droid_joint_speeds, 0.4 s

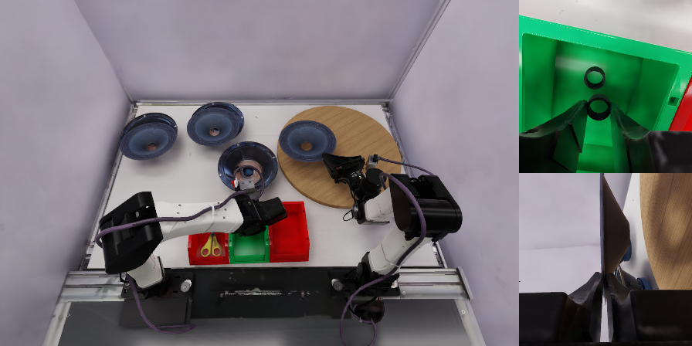R joints -3 101 19 76 -23 86, 382 -223 130, 93 35 -10, -9 -5 -99, 2. L joints -67 98 61 -45 -28 -78, 172 34 53, 48 8 -87, 23 -97 4, 22. Camera -112 10 856, 51 -1 -86, -1 -100 0

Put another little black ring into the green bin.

[0.00, 0.00, 0.00, 0.00, 0.00, 0.00, 1.00, 0.00, 0.01, 0.01, -0.02, 0.01, 0.00, 0.92]
